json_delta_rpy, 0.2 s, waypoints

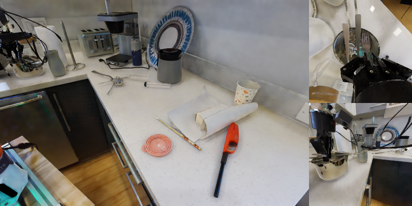R 355 658 114, -2 18 -98, -100 -8 1, 23. Camera 71 -605 410, 68 47 -56, 56 -83 -2

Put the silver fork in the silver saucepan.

{"arm": {"position": {"x": -0.6, "y": -1.9, "z": -3.4}, "rotation": {"roll": 0.0, "pitch": 0.0, "yaw": 0.1}, "grip": 0.27}}
